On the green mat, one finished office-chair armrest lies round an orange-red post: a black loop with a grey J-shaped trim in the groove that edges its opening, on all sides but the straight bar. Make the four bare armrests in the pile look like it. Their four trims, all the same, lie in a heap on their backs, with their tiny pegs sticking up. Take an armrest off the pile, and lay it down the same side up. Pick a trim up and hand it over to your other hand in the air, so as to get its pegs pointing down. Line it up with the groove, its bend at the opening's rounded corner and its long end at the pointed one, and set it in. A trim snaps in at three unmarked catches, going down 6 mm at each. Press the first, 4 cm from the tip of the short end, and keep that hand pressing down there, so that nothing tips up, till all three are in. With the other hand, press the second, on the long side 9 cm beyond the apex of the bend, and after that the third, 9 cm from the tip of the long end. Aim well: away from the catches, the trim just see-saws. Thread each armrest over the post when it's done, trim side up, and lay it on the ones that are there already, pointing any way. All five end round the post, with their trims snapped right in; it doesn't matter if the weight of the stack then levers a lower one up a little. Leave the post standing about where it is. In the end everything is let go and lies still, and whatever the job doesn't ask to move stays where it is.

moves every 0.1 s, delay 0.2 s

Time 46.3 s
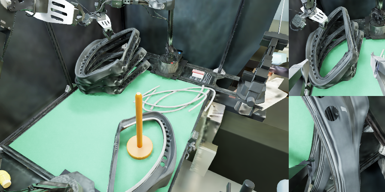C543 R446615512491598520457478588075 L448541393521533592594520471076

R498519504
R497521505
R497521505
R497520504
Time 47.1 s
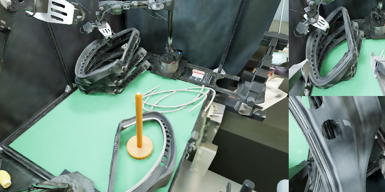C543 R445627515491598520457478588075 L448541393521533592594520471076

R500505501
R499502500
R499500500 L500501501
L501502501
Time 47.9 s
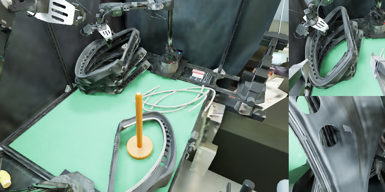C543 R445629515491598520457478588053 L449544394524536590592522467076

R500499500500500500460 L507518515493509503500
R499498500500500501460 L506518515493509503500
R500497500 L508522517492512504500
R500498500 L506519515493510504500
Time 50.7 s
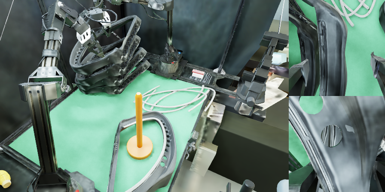C543 R448607504492597521458478588053 L455597433553582521534502406076

R499494493 L509494496
R499494494 L508491494
R499495493 L505488494
R500496495 L505488493
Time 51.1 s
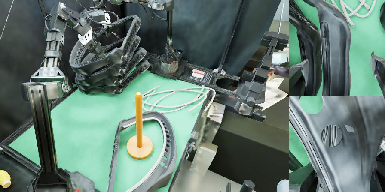C543 R448606504492597521458478588053 L456598433553582520534502406076

R500498496 L505488494
L505488493
L504488494
L503491495
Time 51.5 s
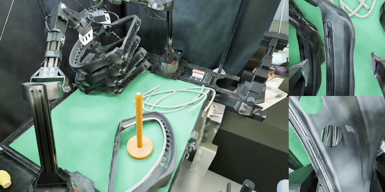C543 R448606502491597520457478588053 L457598433553582521534502406076

L502495497
L501497499
hold
hold
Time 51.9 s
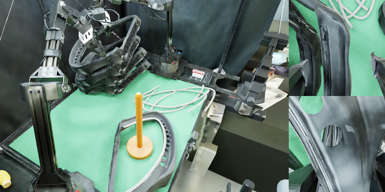C543 R448606502491598520457478588053 L457596432553582521533503406076

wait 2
L501502501
L503505503
L507510504
L509515506
L513518506
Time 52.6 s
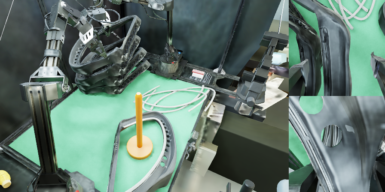C543 R448606502491598520457478588052 L459598433554582521533503406076

L514521507499500502500
L514521506
L513521505
L510520505
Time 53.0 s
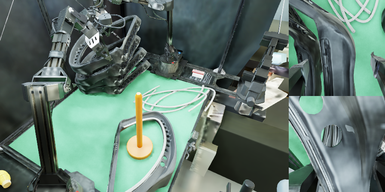C543 R448606502491598520457478588052 L464604435553582521532503405076

L507516504
L505511502
L504507501
L502503500
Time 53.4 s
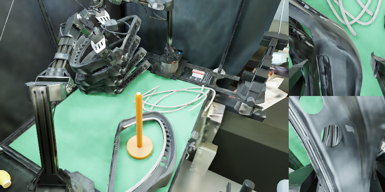C543 R448606502491598520457478588052 L467609437553583520533503405076

hold
L499501499500500500460
L499501499500500500460
L499499499501500500460
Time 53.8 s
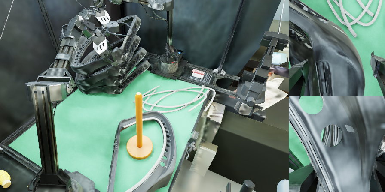C543 R448606502491598520457478588052 L468610437553583520533502406062

L499498500501500500460
L499498500501500500460
L499498500501500500460
L499498500
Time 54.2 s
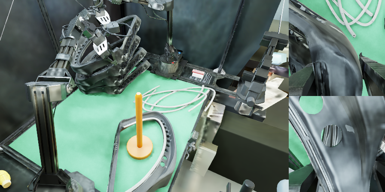C543 R448605502491597521457478587052 L468610436553583520532502405047

L499499501
L498499501
L498498501
R500500500499500500524 L498499501
R500500500499500500524
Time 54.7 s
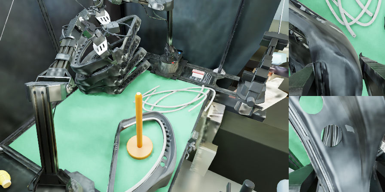C543 R448605502491597521457478587052 L468611436553583520532502405047

R500500500500500499520 L499498501
R500499502
R500494501
R500490499
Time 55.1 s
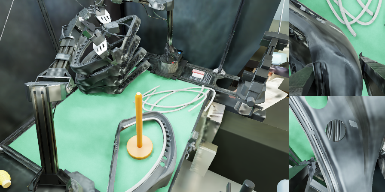C543 R449604502491598519457479588075 L467611436552583520533502406047

R501481496 L501498500
R500475494 L502498500
R506472489501499499500 L502499500
R512470485500499500500 L502498500
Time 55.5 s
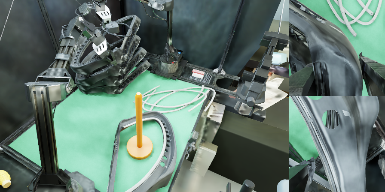C543 R449596501490598519459479589075 L467611436552583520533502406047

R508482488
R513487487499500500500 L501498500
R519488485498500501500
R522486484498500502500
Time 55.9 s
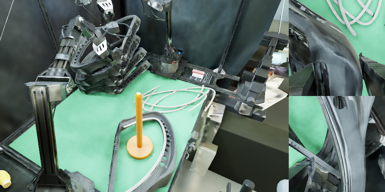C543 R454587497489598517459480589075 L467611436552583520533502405047

R527486481497499503500
R531490481497500503500
R534492480497500502500
R523497486
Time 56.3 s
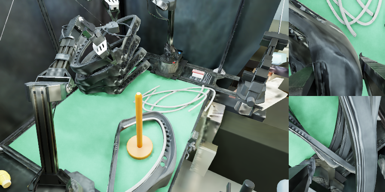C543 R463581492484598513461481590075 L467611436553583520533502405047

R522501486499499500500
R527502484499500500500
R534501479498500500500
R523503485
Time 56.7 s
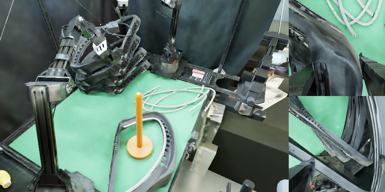C543 R473578487480598510462484591075 L467610436553583520533503405047

R522507485
R526511484501501498500
R533512479500500498500
R534517479
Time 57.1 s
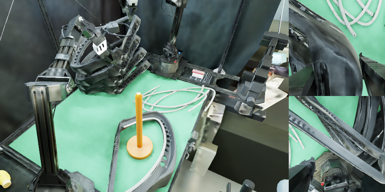C543 R483577481479598507463486592075 L467610436553583520533503405047

R532522480501500497500
R530525481502500496500
R526530482502500495500
R524535483502500495500
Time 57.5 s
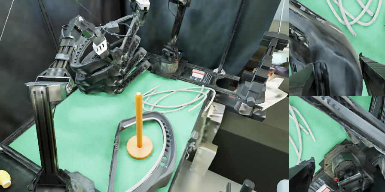C543 R496581475480598504465489593075 L467610436553583520533503405047

R522538484502500495500
R518541486502499495460
R515544487502499496460
R514546489502500496465
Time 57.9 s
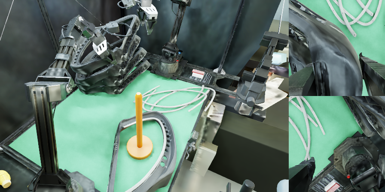C543 R505591470485599503465492593061 L467610436553583520533503405047

R510533492503499497484
R508534492503499497494
R510539492502500497500
R512546490502500496500
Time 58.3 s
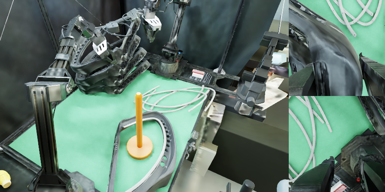C543 R510603467488599502466494594027 L467610436553583520533503405047

R509534493502499497500
R509535493503499497500
R511540493502500497500
R513546491502499496500
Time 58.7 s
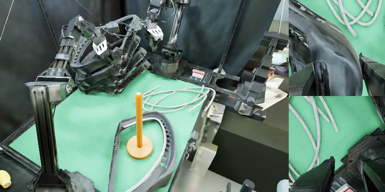C543 R513612465490599501467496594027 L467610436553583520533503405047

R509535494502499497500
R509535495503499497500
R511540494502499497500
R514546492502499497500
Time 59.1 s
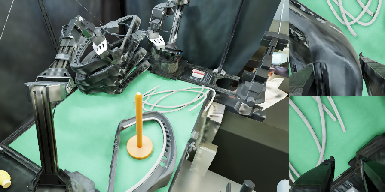C543 R517625462493600499467499595027 L467610436553583520533503405047

R510536495503499497500
R510536496503499497500
R511542495503499497500
R514547494503499497500
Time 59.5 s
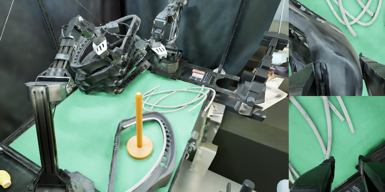C543 R520634459495600497468501595027 L467610436553583520533503405047

R511536497503499497500
R510535498503499497500
R508537499503500498500
R509537499503499498500
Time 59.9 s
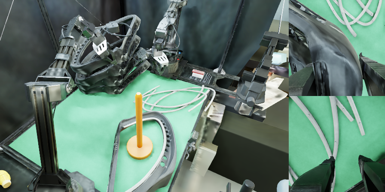C543 R523644457497600496468503595027 L467610436553583520533503405047

R508533501504498498500
R506528502504499498500
R506525503504499499500
R505523504504499499500
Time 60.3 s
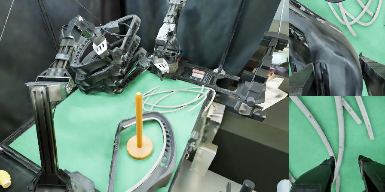C543 R525653455499600495469504595027 L467610436553583520533503405047

R505521505504498499500
R504519505504498499500
R504518505504499499500
R503518506504499499500
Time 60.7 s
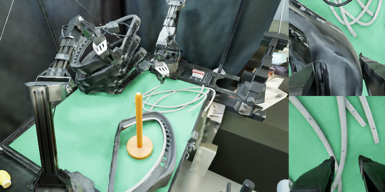C543 R525657454499600495469504595027 L467610436553583520533503405047

R503518507504498499500
R503515506504498499500
R503512506504498499500
R503511507504498499500
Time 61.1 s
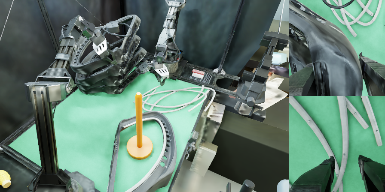C543 R526659454499600495470505595027 L467610436553583520533503405047

R503510507504498499500
R503510507504498499500
R503510507504498499500
R502507505503499500500
R501504503
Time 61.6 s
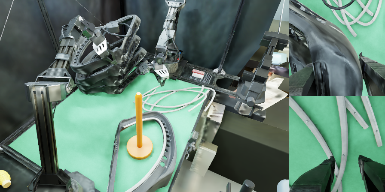C543 R526661455500600497469503595027 L467610436553583520533503405047

R501502502
hold
hold
hold
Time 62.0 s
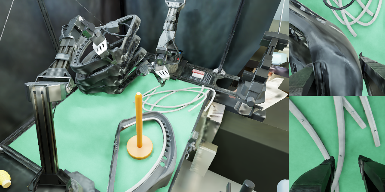C543 R526662456500600498468501595027 L468610437553583520533503405047

hold
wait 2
L501501499500498500490
L503500498500495500490
L505500495499490500490
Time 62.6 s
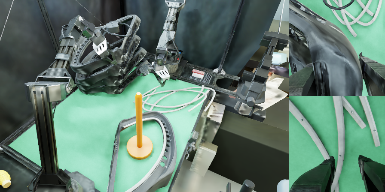C543 R526662456500600499468501595027 L467610437553582521533503406047

L508499493499486500490
L512499491500483501490
L514500490500480501490
L514500489500479501490
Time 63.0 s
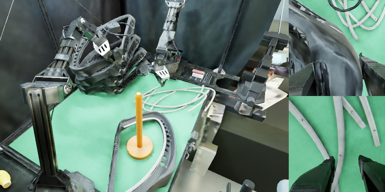C543 R526662456500600499468501595027 L470610435548582531551502414047

L512501489500478501490
L512503489500478501490
L512503490500478502490
L510504491500479502490
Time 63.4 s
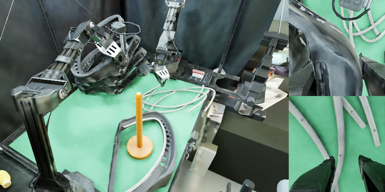C543 R526662456500600499468501595027 L476609432538582542573501432047

L510505491500479503490
L510505490500479503490
L510505490500479503490
L510506491500479504490
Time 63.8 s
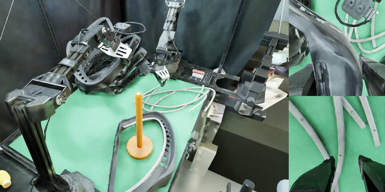C543 R526662456500600499468501595027 L481609429526582551589500455047

L509506492500479504490
L509508493499479504490
L509508493499478505490
L509509495499478505490
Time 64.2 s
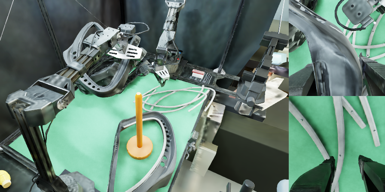C543 R527662456500600499468501595027 L486609426514582555597499477047

L508511498499478506490
R500503500 L503514502498478506490
R500506500 L498515505498478505490
R499513499 L490517508498477505490
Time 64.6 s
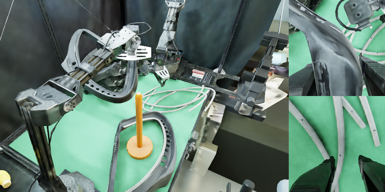C543 R527662456500600499468501595027 L492609423498583555600497508047

R499518499500499500500 L484517511498477505490
R499523499 L477519510498477505490
R500524500 L471521509498477505490
R500521500 L461523505498476505490
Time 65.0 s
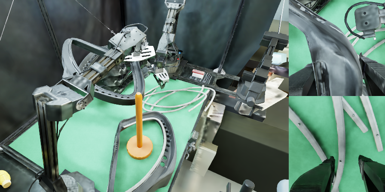C543 R526668456500600499468501595027 L490612425486584552595496531047

R499517499 L452524502498476505490
R499510499 L460521501497483506490
R500507500 L460519498498484505490
R500507501 L456518494498483504490
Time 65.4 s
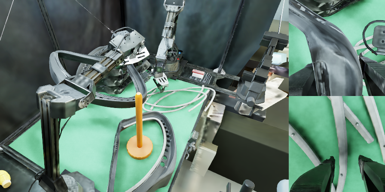C543 R526674455500600499469501595027 L481617426475585546584495554047

R500507501 L459517494498484504490
R500505500 L456517493499483504490
R500505500 L453518491499482504490
R500504500 L459517492498485504490
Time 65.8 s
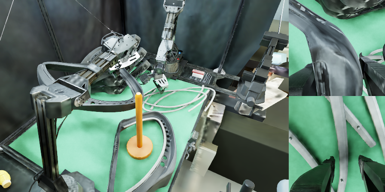C543 R526676456500600499469501595027 L471622424469586541574494568047

R500503500 L457518491498484504490
R500502500 L456520489498482504490
R500502501 L461519490498484504490
L459520491497486504490
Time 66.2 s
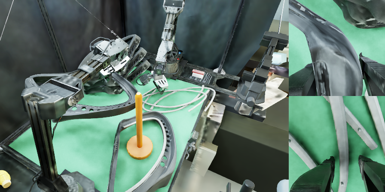C543 R526677455500600499469501595027 L460626421464587534559493580047

L456524492497486504490
L458523492497487504490
L457525494497488503490
L458527495498489503490
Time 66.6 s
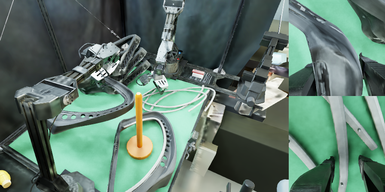C543 R526677456500600499469501595027 L449632420461588528546492589047

L456531495497489503490
L456532496497490503490
L457534497497491503490
L459537497496492503490
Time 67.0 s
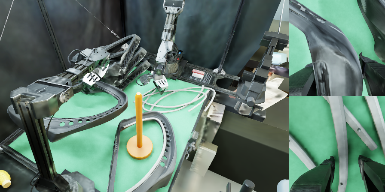C543 R526677456500600499468501595027 L436639421460588525534489593047

R500500499500499500473 L462542496495493503490
R500500499500499500473 L465548495494493504490
R499500499500500500487 L475538494494496504490
R500500500500500500489 L483538492494498504490
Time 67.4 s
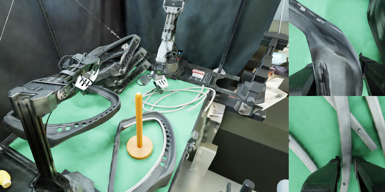C543 R526677456500600499468501595011 L428647422460589523527487595047

R500500500500500500489 L487541492494499505490
R499499499500500500489 L490545491494498505490
R500498500 L491544490494499505490
R500494499 L491539490494500505490
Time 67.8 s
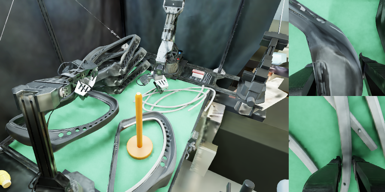C543 R526677456500600499468501595011 L426656423459589522525487596047

R500490499 L492535490494500504490
R499483498 L491529489494500504490
R498477496 L491526488494500505490
R499470496 L491522489494500505490
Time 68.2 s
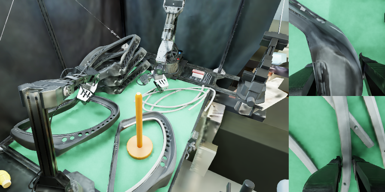C543 R527675457500600500467500594011 L426664424460589523524487596047

R499466495 L492519489494500505490
R499460495 L491517488493500505520
R498456496 L491515488494500504520
R498468496 L491515488494500504517
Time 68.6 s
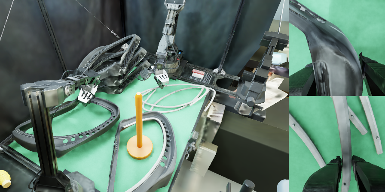C543 R527665457500600500467500594011 L426665424459588523524487596048

R499470496 L493515489494500504500
R499468496 L494514490495500503500
R498469496 L497507493497500502500
R499475496 L500502495
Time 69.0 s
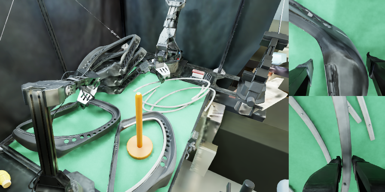C543 R527655456500600500467500594011 L424668422456588520526491596065

R499484497 L504493494
R498490496 L508485492
R499493496 L514472491
R499495496 L517463491
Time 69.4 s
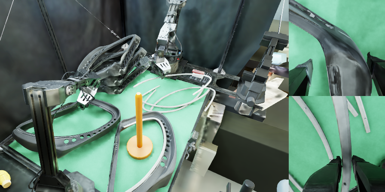C543 R527650457500600501467499594011 L425667421455588518525493596066

R499495496 L515467495
R499495496 L516464497
R499496497 L516460497
R499498499 L518458497
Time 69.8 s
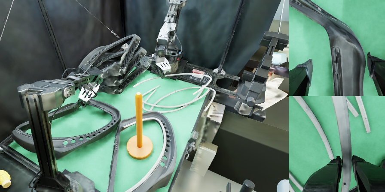C543 R527649456500600500467500594011 L429658417455588516525495597066

R500499500 L518457497
R499499500 L518456497
L516457496
L512467498
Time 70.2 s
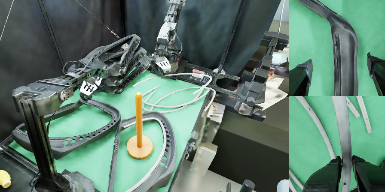C543 R526649456500600499467501594011 L434645415455588516525495597066

L511471498
L511474499
L510474499
L509477499
